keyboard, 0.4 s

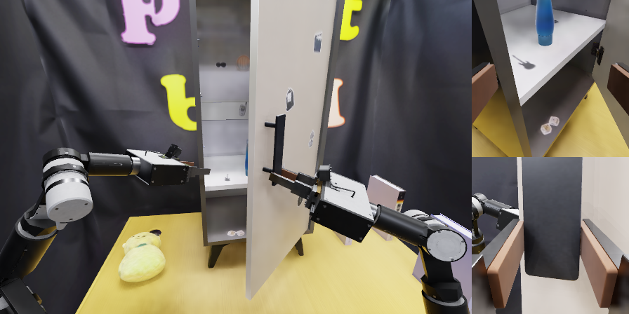R 86 182 415, -89 -26 37, 39 0 92, 30. L -104 227 562, 67 30 68, 71 0 -70, 65. Base. Camera 655, 0 33 94, 100 0 0

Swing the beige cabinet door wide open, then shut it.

R> a16 w11 e4 x12 L> a13 r4 s2 e3
